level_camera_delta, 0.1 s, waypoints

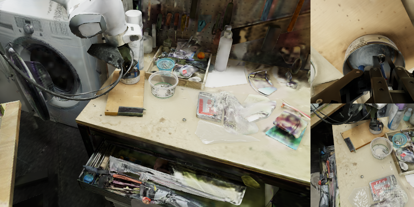R -115 564 786, 10 98 17, -81 -2 58, 13. Camera 617, 1 68 73, 100 -1 0

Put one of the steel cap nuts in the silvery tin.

R501513499500499497487
